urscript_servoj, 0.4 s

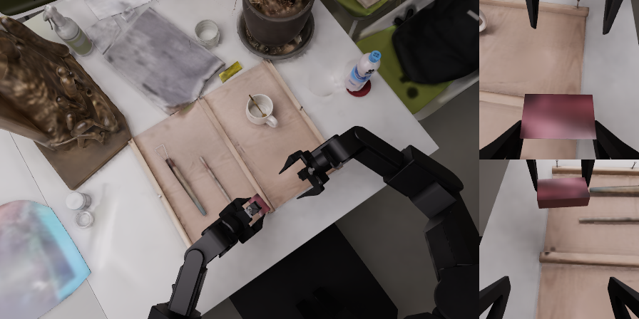R joints -32 36 32 -87 -64 65 56, 390 -124 144, 1 81 -59, 100 -2 -1, 84. L joints 47 -33 -61 96 60 -32 -48, 393 4 148, 5 -75 -66, -100 -8 2, 57. Camera 393 55 1065, 15 -11 -98, -58 -81 0
servoj([-0.5553, 0.6336, 0.5606, -1.5152, -1.1205, 1.1335, 0.9796]) # right
rq_move(42) # right
servoj([0.8172, -0.5823, -1.0632, 1.6831, 1.0511, -0.5642, -0.8320]) # left
rq_move(109) # left

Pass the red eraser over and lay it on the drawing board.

rq_move(41) # right
servoj([0.8412, -0.5143, -1.0960, 1.6446, 1.0144, -0.5759, -0.8514]) # left
rq_move(213) # left
